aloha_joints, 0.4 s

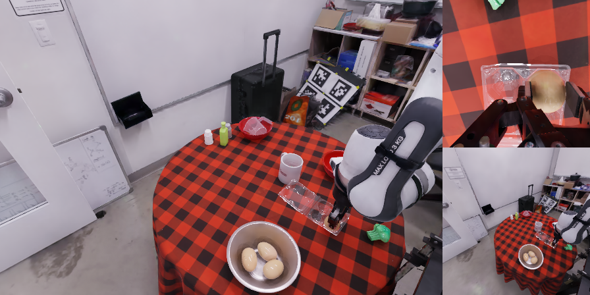R joints -5 32 -1 -147 7 179 -16, 413 -52 57, 0 0 -100, -5 100 0, 42. Camera 313 486 719, 59 -50 -63, -67 -74 -4
[-0.090, 0.554, -0.019, -2.563, 0.125, 3.117, -0.279, 0.47]

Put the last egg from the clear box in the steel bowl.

[0.060, 0.260, -0.109, -2.667, 0.100, 2.922, -0.166, 0.02]
